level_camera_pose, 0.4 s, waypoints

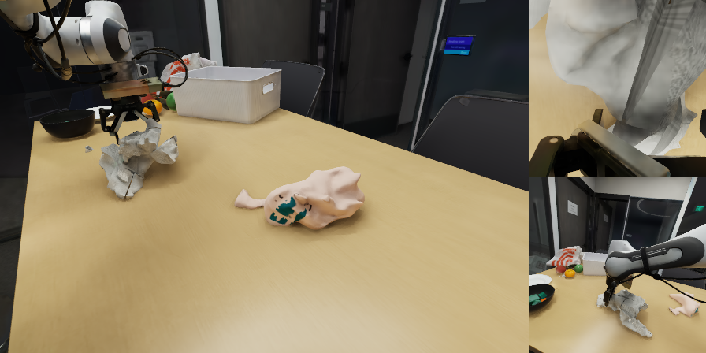R -386 298 816, 0 100 0, -84 0 -54, 88. Camera 344, -2 46 89, 100 3 0
R404575454500600500416500446088

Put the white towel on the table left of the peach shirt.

R404544454499600500416499446088
